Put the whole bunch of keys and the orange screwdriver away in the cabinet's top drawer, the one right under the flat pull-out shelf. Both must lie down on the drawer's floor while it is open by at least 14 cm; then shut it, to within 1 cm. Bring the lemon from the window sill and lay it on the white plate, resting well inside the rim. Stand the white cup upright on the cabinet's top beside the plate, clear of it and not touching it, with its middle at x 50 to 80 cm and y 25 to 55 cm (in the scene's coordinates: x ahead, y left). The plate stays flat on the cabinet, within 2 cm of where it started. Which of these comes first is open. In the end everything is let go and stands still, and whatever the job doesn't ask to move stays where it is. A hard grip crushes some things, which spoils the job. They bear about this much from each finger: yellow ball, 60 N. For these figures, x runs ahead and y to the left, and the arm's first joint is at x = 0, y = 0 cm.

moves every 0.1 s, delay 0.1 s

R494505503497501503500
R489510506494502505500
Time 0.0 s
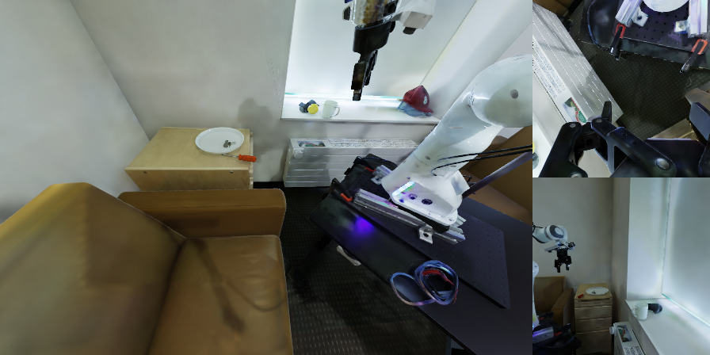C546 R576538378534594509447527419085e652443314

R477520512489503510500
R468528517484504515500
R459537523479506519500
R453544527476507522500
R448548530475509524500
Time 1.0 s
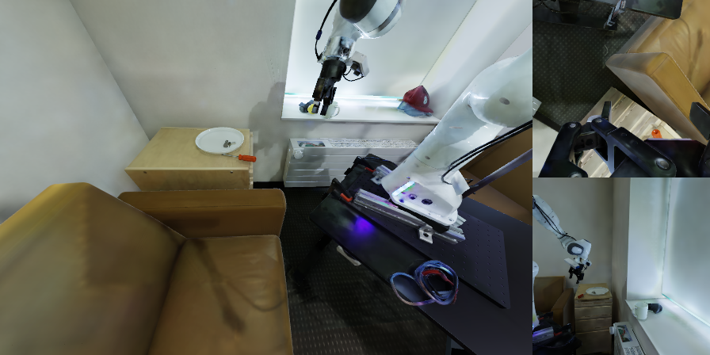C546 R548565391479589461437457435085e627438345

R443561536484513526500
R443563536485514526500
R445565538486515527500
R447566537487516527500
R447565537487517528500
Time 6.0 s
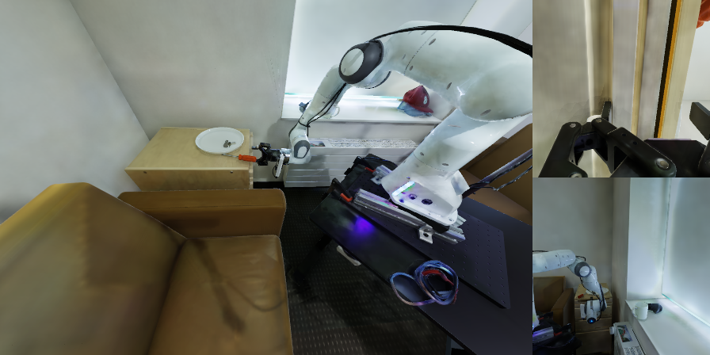C546 R481632420400494494506400499085e587523406

R498489497498498497500
R498489497498499497500
R498489497
R499489497
R500489497
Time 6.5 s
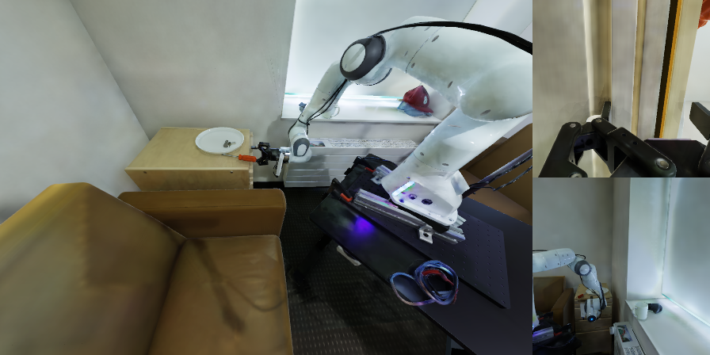C546 R481632420400499494501400500085e586521406

R500488497499499503500
R499488497500498503500
R499488497500498503500
R498488497500498504500
R498488497500498504500
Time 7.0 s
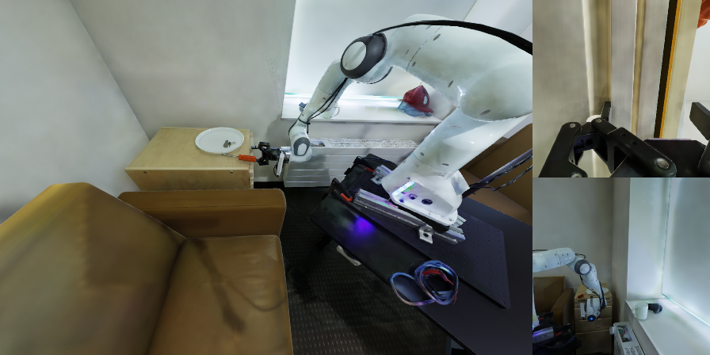C546 R481632420400500494500400500085e586520406

R497488497500498504500
R497489497500499504500
R505488497500499504500
R513487498500499504500
R523487499500499503500
R530487499500499503500
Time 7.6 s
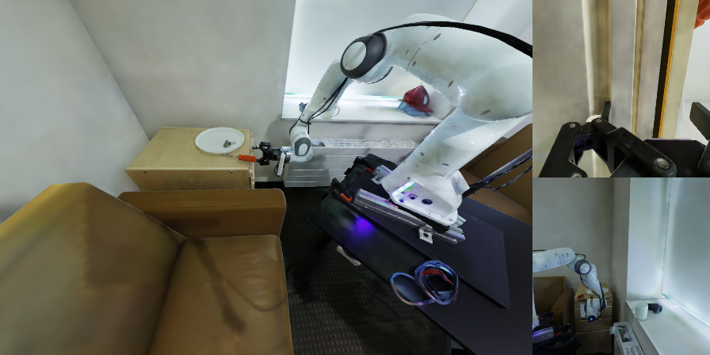C546 R484632420400500494500400500085e587519406

R542487500
R553487501501498502500
R562487502
R568487502
R571486503502499502500
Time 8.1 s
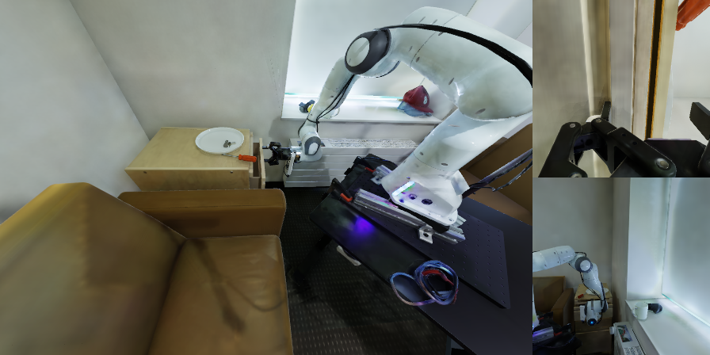C546 R501633422400501493499400502085e593515409

R571486503
R566489503502500501500
R561492502
R554500502502500501500
R549508501503499500500
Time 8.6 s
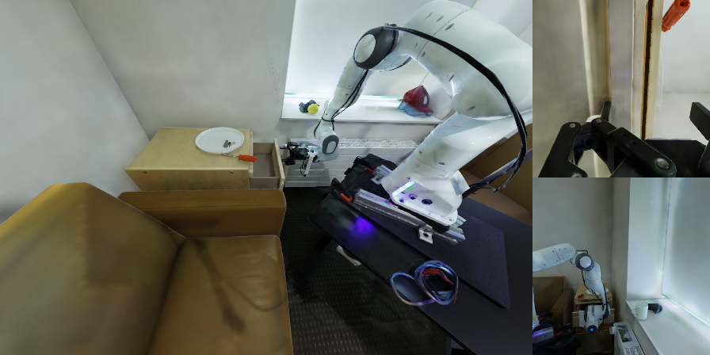C546 R525633423400503494496400502085e602512413

R546517501503499499500
R546525501503499498500
R548532501503499497500
R550539502504499496500
R546539502504500495500
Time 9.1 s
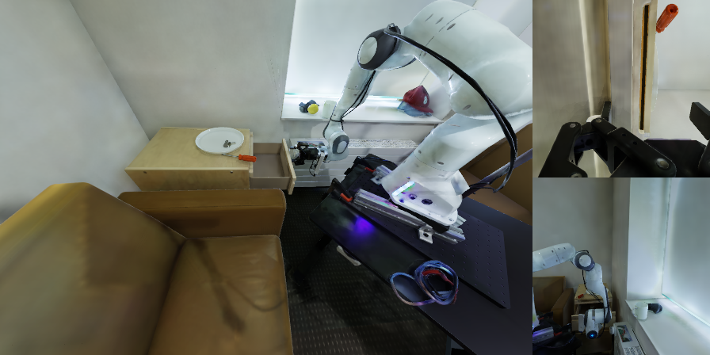C546 R539633424400503493497400503085e607512415

R542539502504500494500
R531539500504500493500
R522540498504499493500
R514542496505499492500
R511542495505498492500
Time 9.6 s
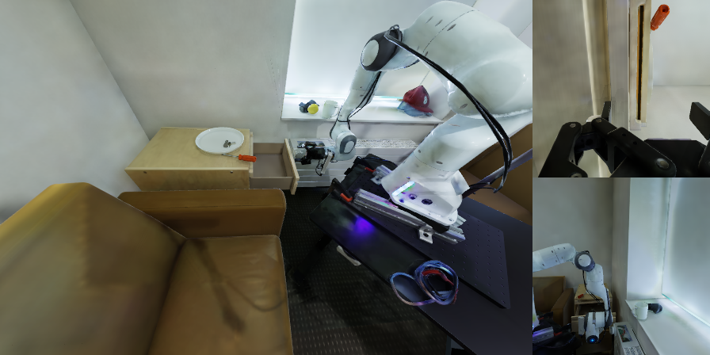C546 R546632426400502494498400504085e611512416

R510542496505498492500
R510542496505498492500
R510542496504499492500
R509539497502499493500
R506531499501499496500
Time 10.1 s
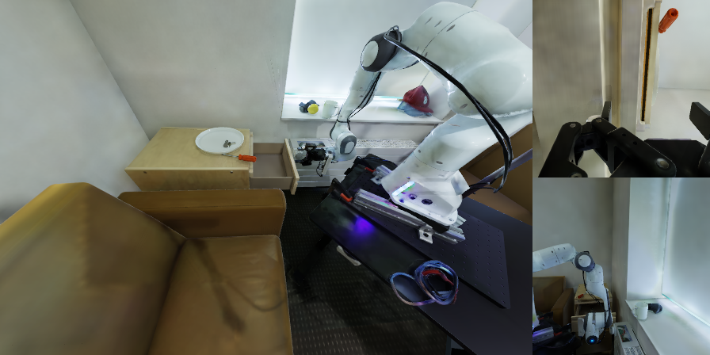C546 R548638424400507494493400500085e611514416

R503521500
R501512501
R499504502
R499499501
R498496501
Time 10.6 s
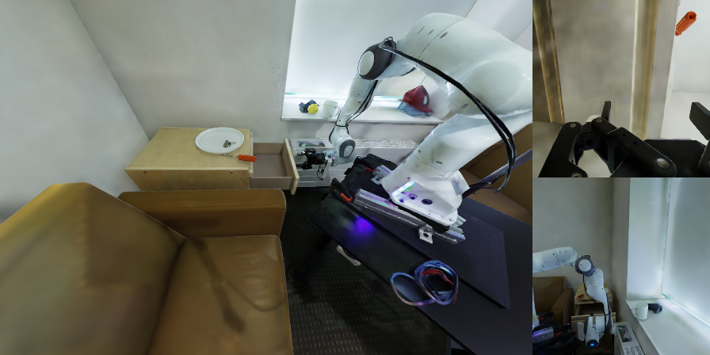C546 R549644424401509493491400499085e612519417

R498495500
R499495500
R499496500
R500496500
R500496500
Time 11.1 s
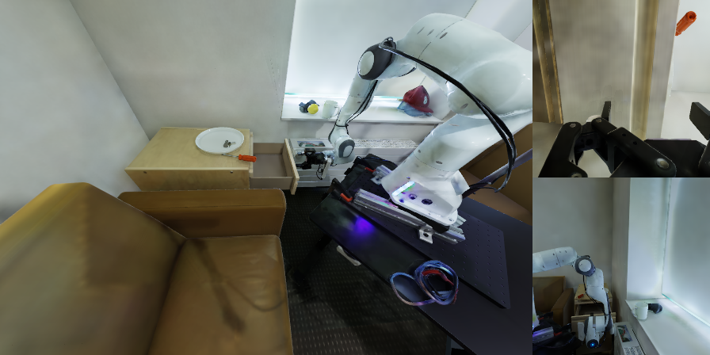C546 R549644424401508493492400499085e612519417

R501497500
R501497499
R501498499
R500498499
R500499499
hold
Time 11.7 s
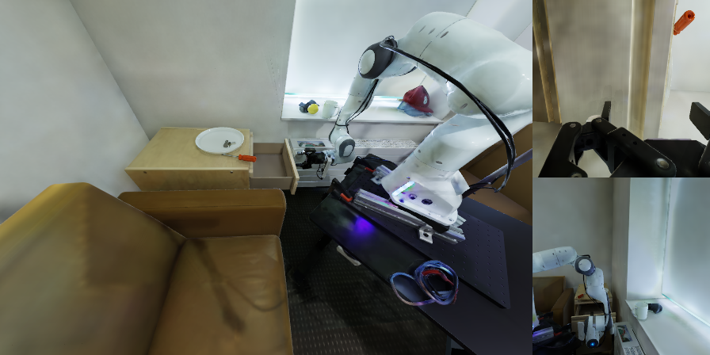C546 R549643425401508493492400499085e612518417

hold
hold
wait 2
R500491500500499497500
R501481500501499495500
R502461500501497490500
